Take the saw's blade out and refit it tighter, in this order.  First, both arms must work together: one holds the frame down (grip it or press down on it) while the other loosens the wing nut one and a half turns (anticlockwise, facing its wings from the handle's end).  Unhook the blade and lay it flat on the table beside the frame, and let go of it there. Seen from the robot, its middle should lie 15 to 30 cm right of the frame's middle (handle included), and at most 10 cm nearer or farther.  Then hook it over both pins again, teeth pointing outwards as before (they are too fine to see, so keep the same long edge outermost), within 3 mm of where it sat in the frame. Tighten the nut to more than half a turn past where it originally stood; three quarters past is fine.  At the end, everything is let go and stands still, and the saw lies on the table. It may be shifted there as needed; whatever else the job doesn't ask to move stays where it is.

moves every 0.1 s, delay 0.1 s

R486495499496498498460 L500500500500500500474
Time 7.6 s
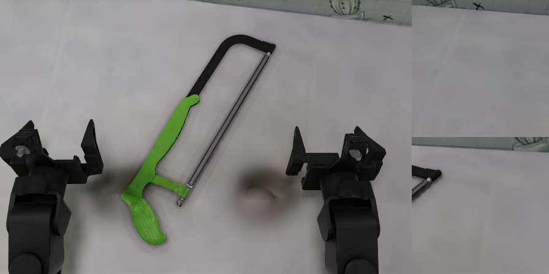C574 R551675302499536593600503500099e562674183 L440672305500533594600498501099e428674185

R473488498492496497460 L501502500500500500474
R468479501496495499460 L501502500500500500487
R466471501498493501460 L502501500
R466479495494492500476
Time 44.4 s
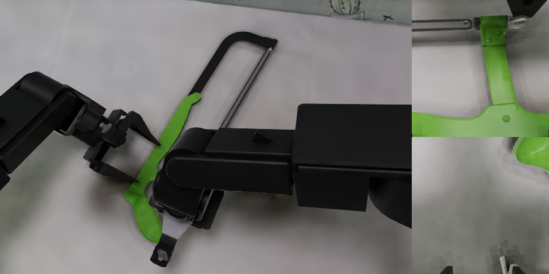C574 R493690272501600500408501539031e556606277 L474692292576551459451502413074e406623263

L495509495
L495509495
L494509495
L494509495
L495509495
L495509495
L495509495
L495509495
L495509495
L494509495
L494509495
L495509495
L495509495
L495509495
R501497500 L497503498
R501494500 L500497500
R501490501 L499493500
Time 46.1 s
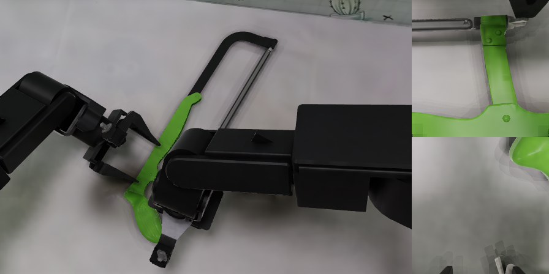C574 R492689272500600501408500539031e556606277 L474692292575552459451501413074e406623263

R501486502 L499489501
R505486510 L499485501
R508488515500502500500 L500481503
R510493518500504499500 L505480518503495502500
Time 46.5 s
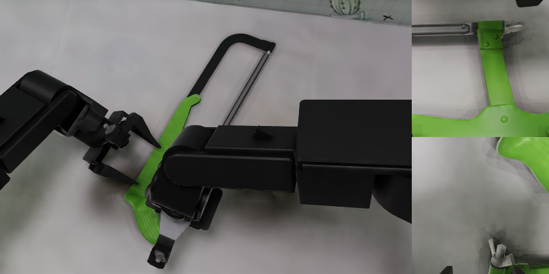C574 R492686272500600500408500539031e556604277 L474692290573554458451499413074e406622263

R509496521501504499500 L513480532504490504500
R507497519501504499500 L516480532504491501500e507493508
R508498521501505499500 L523483531504491501500e513495510
R510499522501505499500e503488502 L519487535506490507500
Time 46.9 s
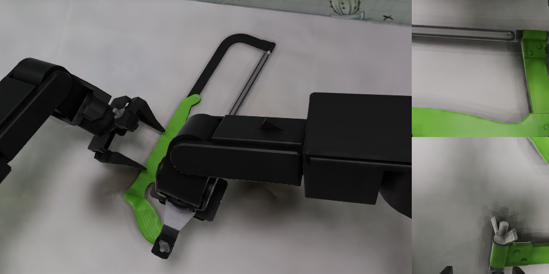C574 R494685275499600499408500540031e558602277 L477689298573561468461498408074e407623263

R509499522501505499500e501487502 L520483533504490502500
R512499523502504498500 L523484531504491501500
R512503522501504498500 L523488533504489505500
R511504519500504498500 L522486529504490502500
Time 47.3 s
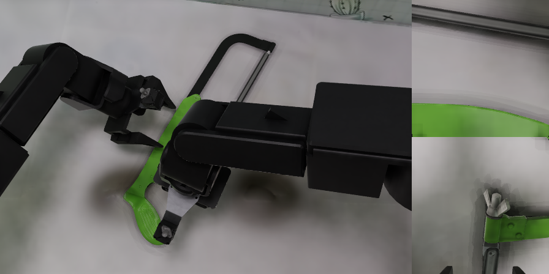C574 R495684280498600498409499542031e558599278 L483688309569570481474500403074e413624266

R510503520501505498500 L524487528504491501500e516493510
R509503520501505498500 L523490531504489504500e518491511
R509502519500504499500e498491502 L518494526504492506500
R508503520501504499500e497490502 L526486528505492502500
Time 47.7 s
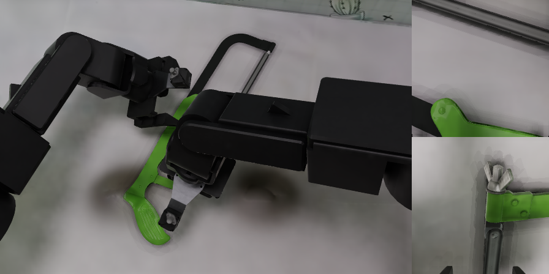C574 R497685284498600497410499544031e559599278 L491689319564576494488502401074e420625268

R510503523502504497500 L527487531505490504500
R508504519501504498500 L525485528504491503500
R507506518501504498500 L529484527505492502500
R505507516500503498500 L526488528505490503500
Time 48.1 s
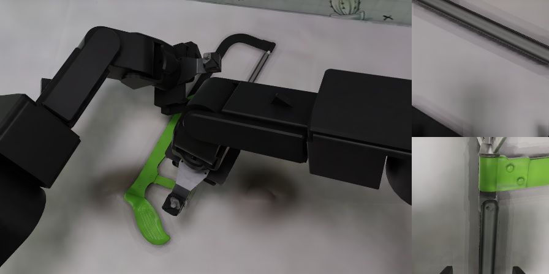C574 R499686289498600498412499547031e558597278 L500689327557582506501507400074e429625270

R505507515501503498500 L525489525504491503500
R502505510501502498500 L518487516503496500500
R500503505 L513488514503496500500
R500502504 L511491516504495501500
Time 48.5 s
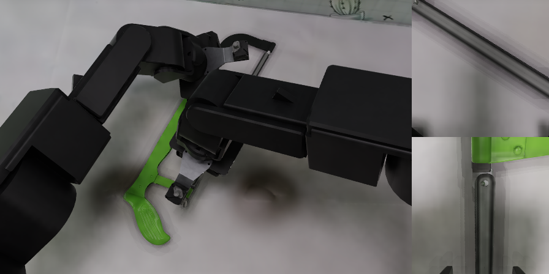C574 R500687292498600498413499550031e558597278 L508690333552584514510510401074e439624272

R500502504e492494502 L514491513503496501500
R500502504e492493502 L517489510503497500500
R502501505 L513488511503498500500
R499497505 L509489511503498500500
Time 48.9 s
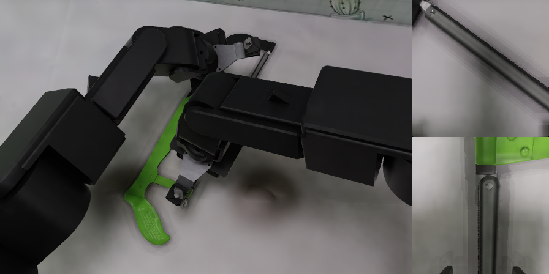C574 R500689293500600498413500549031e557597278 L512691335548586519516512402074e443624272

R500499503 L508489512503497500500
L510489510503498500500
L510489510503498500500
L507488509
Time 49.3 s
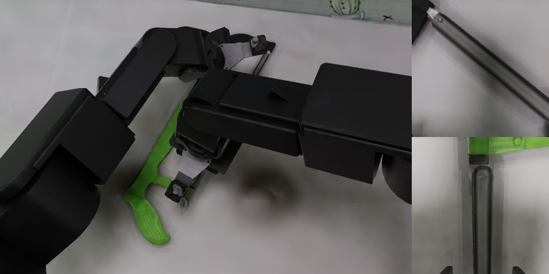C574 R500688293500600499413501550031e556596279 L514692337546586521519514403074e446624272

L504487508
L502488508
L501488508
L502488508
L502487508
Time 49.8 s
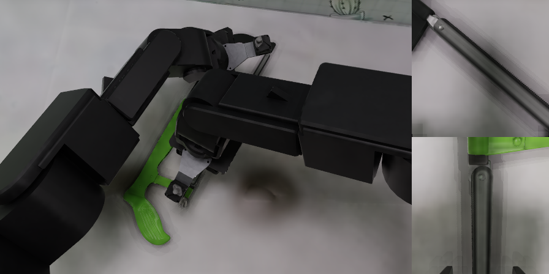C574 R500688294500600499413501550031e556596279 L515692337545586522520514403074e447624273

L502489507
L502494503
L502497501
L502499500
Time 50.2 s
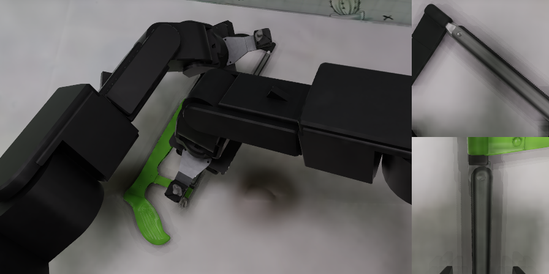C574 R500688294500600499413501550031e556596279 L515690339546586523520516403074e447622273

hold
hold
hold
hold
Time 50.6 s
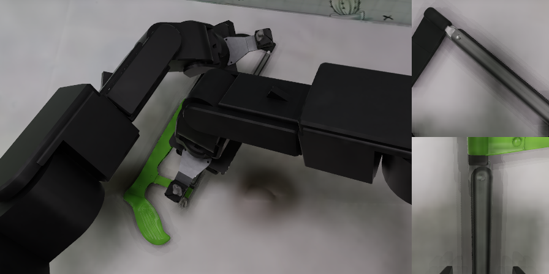C574 R500688293500600499413501550031e556596279 L516689339546586523520516403074e447622273

hold
R500504499500500500509 L499500500500500500462
R500508499500500500509 L499500500500500500462
R500510498500500500505 L499500500500500500476
R500508498 L499500500
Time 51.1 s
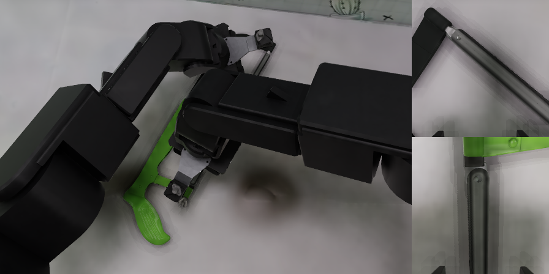C574 R500689294499600499413500550039e556596279 L516689339546586523520516403036e447622273

R501510496 L500500501
R501512496 L499500501
R501513495 L499500500
R500512495
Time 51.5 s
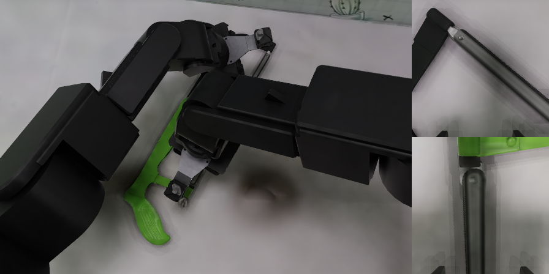C574 R500691294499600499414499550039e555597279 L516689339546585524520516403035e447622273

R500509496
R501506497
R501505497
R501505497
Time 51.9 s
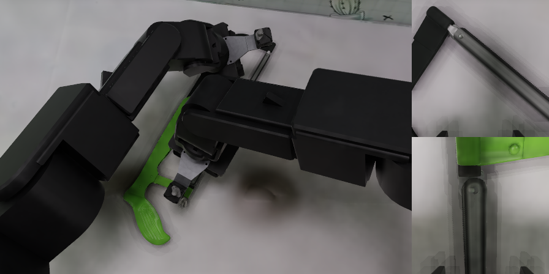C574 R499692294499600499414500550039e555599278 L515689339546586524520516403035e447622273

R501505497
R501505497
R501504497
R501502499
hold
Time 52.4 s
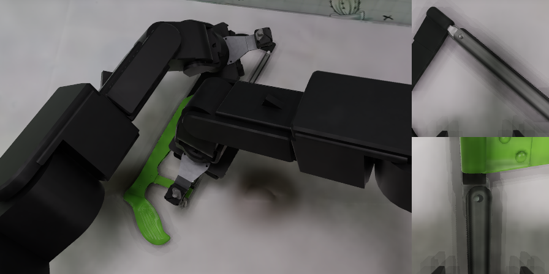C574 R499693293499600498413500550039e555599278 L516689339546586524520516403035e447622273

hold
R501500500500500500461
R500500500500500500461
R500500500500500500475
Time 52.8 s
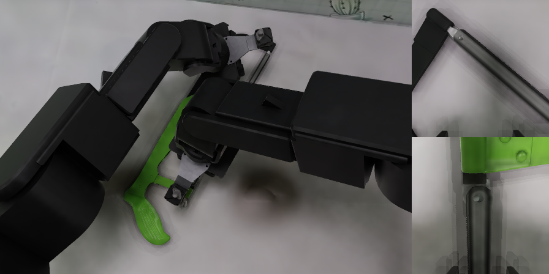C574 R500693293499600499413500550017e555599278 L516689339546586524520516403035e447622273

R500500500500500500491
R500500500500500500491
R500500500500500500491
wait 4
R500499500
R500497500
R500495500
R500492500
R500489501501500500491
R499487500
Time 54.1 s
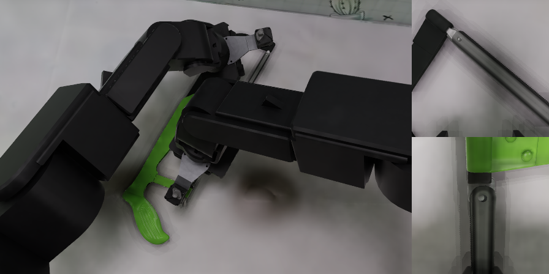C574 R500693293500600499414501550010e555599278 L516689339546586524520516403035e447622273

R498488501
R497489502
R498491501
R498492501
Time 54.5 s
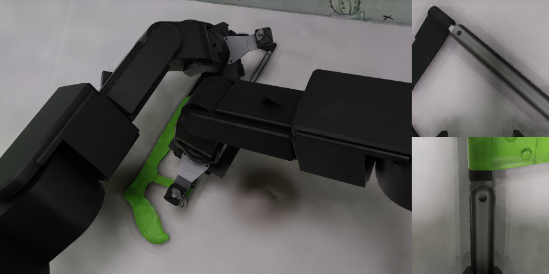C574 R500692293501600499414501551010e555599278 L516689339546586524520516403035e447622273

R498492501
R498492501
R499494501
R501497500
hold
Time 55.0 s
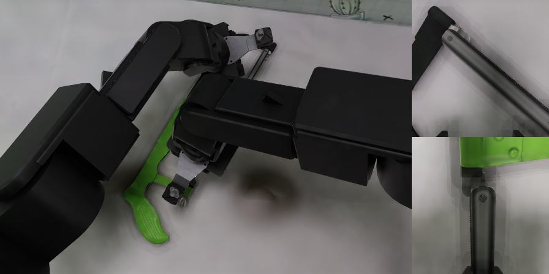C574 R499690293500600500413500550010e555598279 L516689339546586524520516403035e447622273

hold
hold
hold
R514495500
R529490499
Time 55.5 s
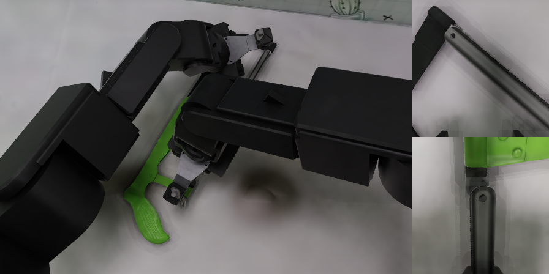C574 R500690293499600499413500550010e557597278 L516689339546586524520516403035e447622273

R529491500
R529495500
R528499496501499500491
R524500496
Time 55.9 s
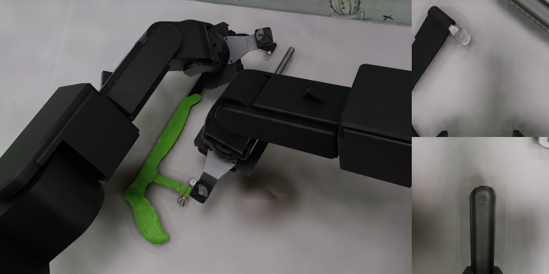C574 R511687292499600499414500551010e567594277 L516689339546586524520516403035e447622273

R531504498
R528506498
R528507495
R524511497
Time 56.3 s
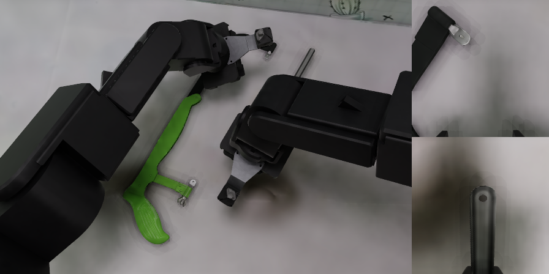C574 R522687292499600500414499551010e575593274 L516689339546586524520516403035e447622273

R516513497
R512514496
R512514495
R512514494
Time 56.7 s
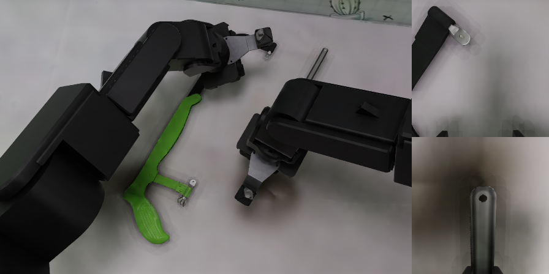C574 R527689293499600501414498551010e579593273 L516689339546586524520516403035e447622273

R510514493
R509513494
R508511494
R506513494
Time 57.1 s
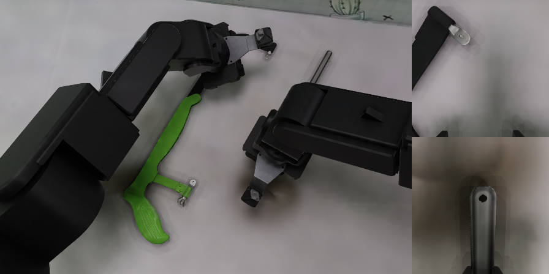C574 R529691292499600501414499551010e581594272 L516689339546586524520516403035e447622273

R505514495
R504513495
R504510496
R503508498
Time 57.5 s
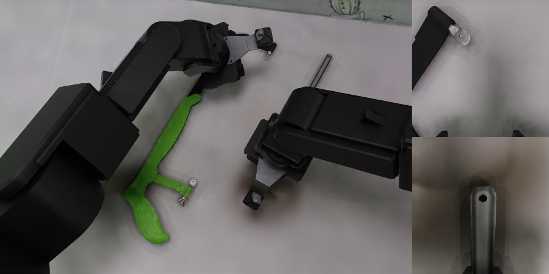C574 R530693292499600501414499551010e581595272 L516689339546586524520516403035e447622273

R503508497
R503508498
R503508497
R502506497
R501503500
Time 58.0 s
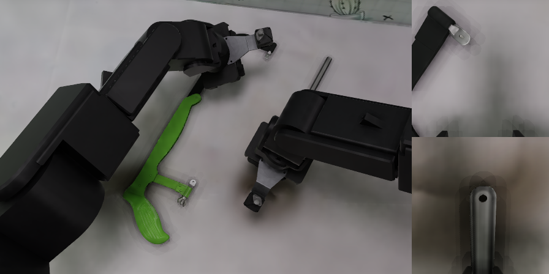C574 R530695290499600500414500550010e581596272 L516689339546586524520516403035e447622273

R501501502
R501501502
hold
hold
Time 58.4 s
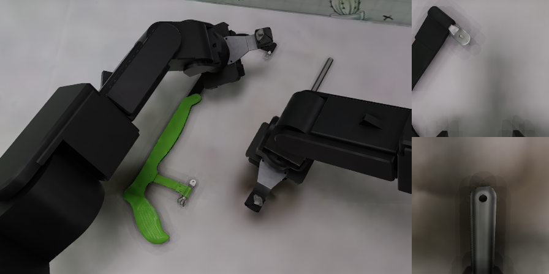C574 R531695291500600500414500551010e581596272 L516689339546586524520516403035e447622273

hold
hold
R499500500500500499531
R499500500500500500531
R498500499500500500525
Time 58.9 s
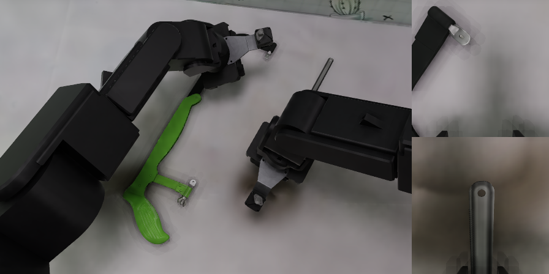C574 R531695291500600500414500551025e581596272 L516689339546586524520516403035e447622273

R499500499500500500506
R498500499
R498500499
hold
R499498499
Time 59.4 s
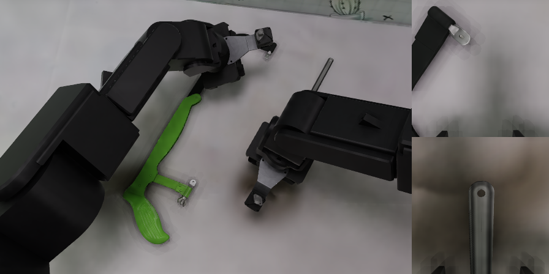C574 R531695291500600500414500551039e581596272 L516689339546586524520516403035e447622273

R499497500
R499493500
R499488500
R500482501
R499476503
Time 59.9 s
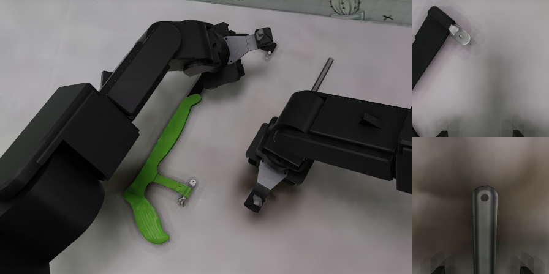C574 R531695290501600499414502551039e580596272 L516689339546586524520516403035e447622273

R498480504
R500488503
R503494500
R503495500
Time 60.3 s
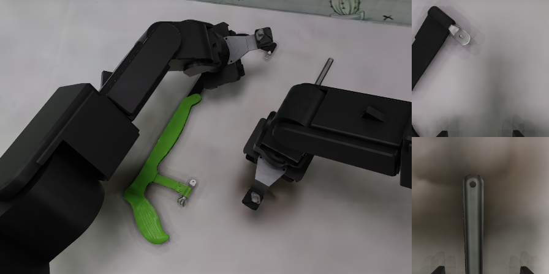C574 R530690291501600500414501550039e581593272 L516689339546586524520516403035e447622273

R503495500
R503495500
R502495501
R500496501
R500497501
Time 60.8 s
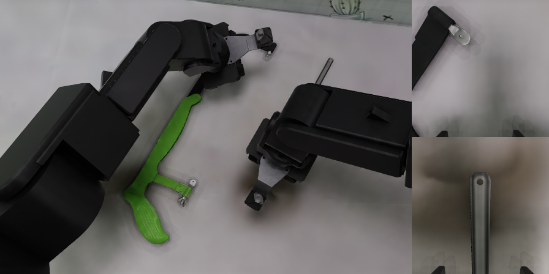C574 R531690291500600500414500551039e582593272 L516689339546586524520516403035e447622273

hold
hold
hold
hold
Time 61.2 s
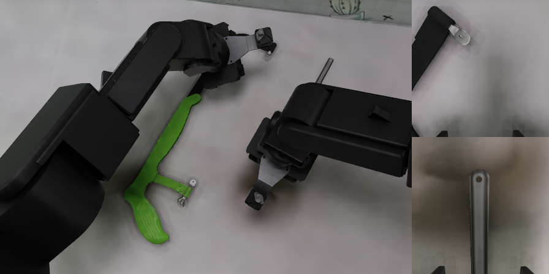C574 R531689291500600501414500551039e582593272 L516689339546586524520516403035e447622273

hold
R500505500
R501510500
R502514499
R503515499
R503516497
R504516499
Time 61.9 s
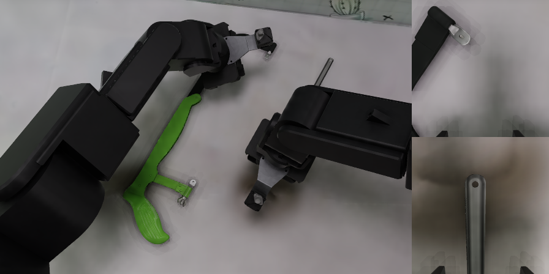C574 R530691291499600501413498550039e582594272 L516689339546586524520516403035e447622273

R504516500
R505517500
R504515500
R503511499
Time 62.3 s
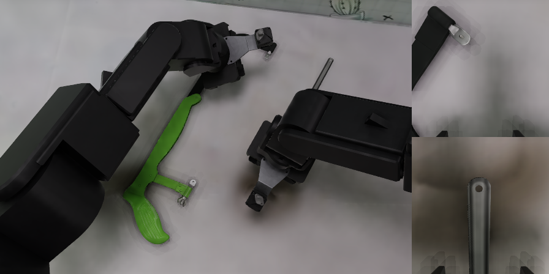C574 R531693291499600501414498551039e582595272 L516689339546586524520516403035e447622273

R501509499
R501508499
R501508499
R501508499
R500507499
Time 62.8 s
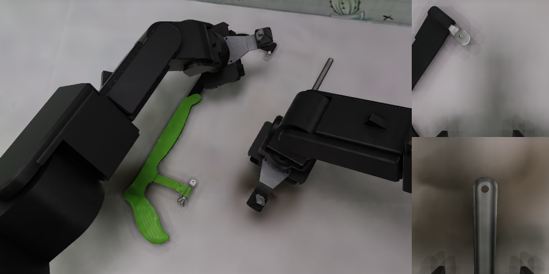C574 R532695291500600501414499551039e582596272 L516689339546586524520516403035e447622273

R498504500
hold
hold
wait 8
R499501501500499499460
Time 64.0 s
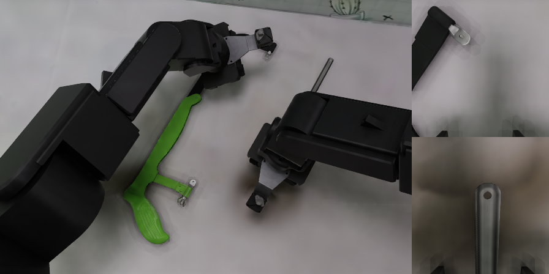C574 R532696291500600500414500551040e581597272 L516689339546586524520516403035e447622273

R499501501500499499460
R500501500500500500475
R500501500500500500491
R501501499500500500491
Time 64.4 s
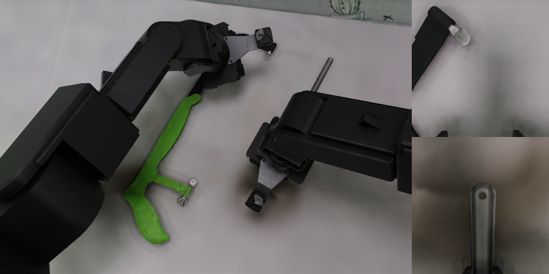C574 R531696291500600500414500550010e581596272 L516689339546586524520516403035e447622273

R501501499500500500491
hold
R502501498
hold
R501501498
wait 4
R501498499
R500496500
R501492500
R500488502
R500484502
R499482503
R499484506
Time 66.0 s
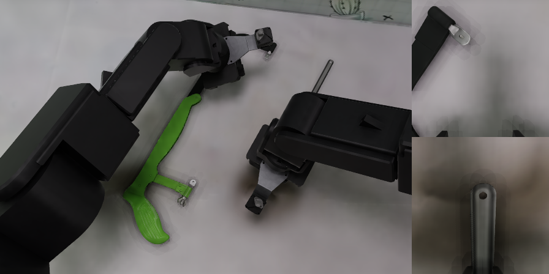C574 R532695290501600499413501550010e581596272 L516689339546586524520516403035e447622273

R499487507
R498489505
R498489505
R498490506
R498490506
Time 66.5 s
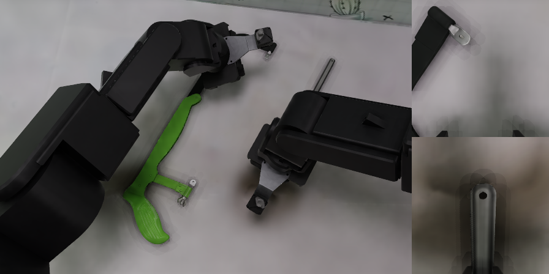C574 R532693290501600499413501550010e581595272 L516689339546586524520516403035e447622273

R499492505
R499495502
hold
hold
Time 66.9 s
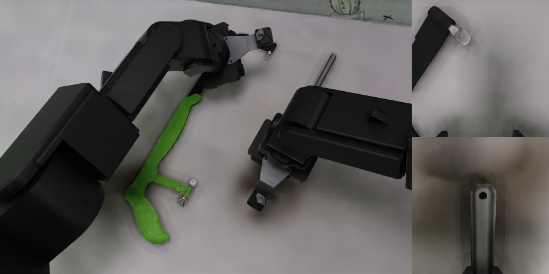C574 R532691291500600501414500550010e582593272 L516689339546586524520516403035e447622273

hold
R486492501
R473485501
R473487505
R465491505
R466496504
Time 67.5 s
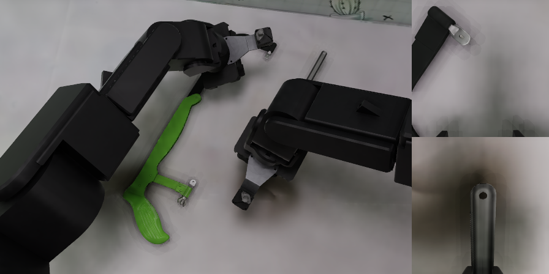C574 R525687290500600500414500551010e578592273 L516689339546586524520516403035e447622273

R470498505
R468501506
R471504505
R472505506
